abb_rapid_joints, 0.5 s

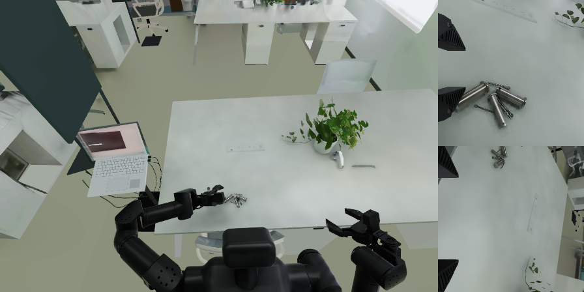R joints 26 -21 -75 -153 0 74 95, 272 -449 272, 75 31 -59, 39 -92 0, 108. L joints -82 54 -104 -117 33 33 -2, 506 54 73, 56 -49 -66, -80 -12 -59, 53. Camera -95 66 1234, 64 0 -77, -4 -100 -3
T_ROB_R: MoveAbsJ [25.5,-21.4,-75.0,-153.4,-0.2,74.0,94.8], vmax, fine, tool0;
T_ROB_R: g_MoveTo 107.8;
T_ROB_L: MoveAbsJ [-81.6,53.8,-103.6,-116.7,32.6,32.7,-2.3], vmax, fine, tool0;
T_ROB_L: g_MoveTo 53.1;

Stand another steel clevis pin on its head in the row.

T_ROB_L: MoveAbsJ [-69.8,52.5,-91.0,-109.5,65.5,28.1,6.2], vmax, fine, tool0;
T_ROB_L: g_MoveTo 53.8;
